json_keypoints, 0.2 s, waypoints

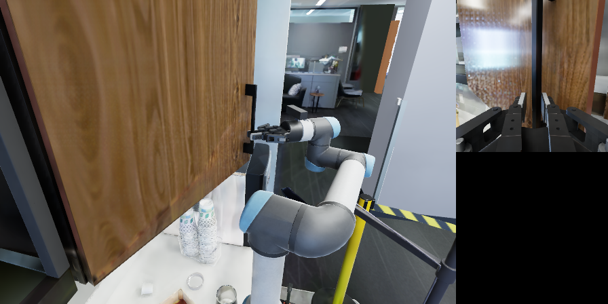R 236 -273 723, 83 55 1, 55 -83 0, 20. Camera 88 483 1016, 27 -87 -42, -95 -30 0
{"arm": {"points": [135.5, -339.3, 722.2, 224.5, -256.4, 723.1, 246.6, -289.7, 723.0]}}

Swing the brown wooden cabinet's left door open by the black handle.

{"arm": {"points": [90.0, -319.2, 722.8, 181.8, -239.4, 723.2, 202.7, -273.6, 723.1]}}
